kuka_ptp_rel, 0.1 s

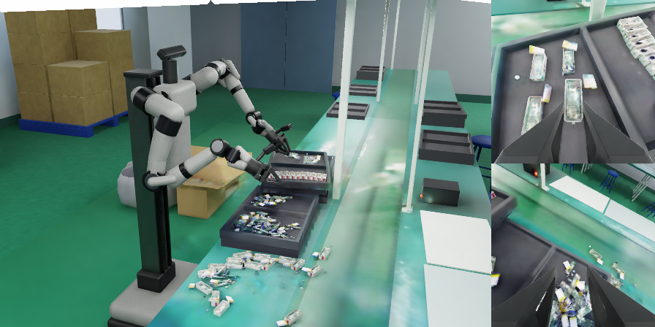R joints 18 18 -14 -149 -27 61 -30, 483 -115 222, 82 26 -51, 44 -86 26, 41. L joints -31 95 -68 -111 75 -12 5, 383 403 159, 76 -6 -65, -9 -100 -1, 23. Camera 920 -1652 875, -32 88 -34, 94 35 0

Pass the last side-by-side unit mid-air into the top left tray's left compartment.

R: GRIP(42.1)
L: PTP_REL {A1 0.48, A2 -0.72, A3 0.03, A4 0.60, A5 -0.33, A6 -0.50, A7 0.17}
L: GRIP(12.8)
